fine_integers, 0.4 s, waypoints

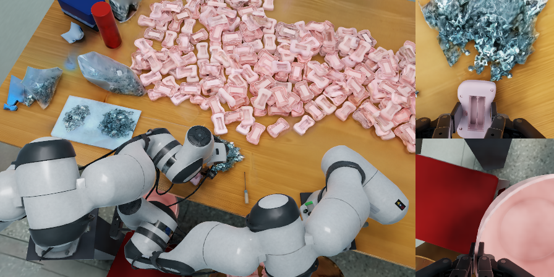R -66 176 -59, -9 0 -100, 99 -12 -9, 7. L 142 -19 28, 3 1 -100, -65 -76 -2, 43. Camera -264 -29 1292, 39 -2 -92, -2 -100 1
-6632,17641,-5943,-23067,-20355,1007,690,14220,-1870,2780,-29292,10906,-331,4315

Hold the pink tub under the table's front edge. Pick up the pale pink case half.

-6673,17624,-5917,-23067,-20315,1058,1,17272,1077,5780,-27804,14209,-127,3231
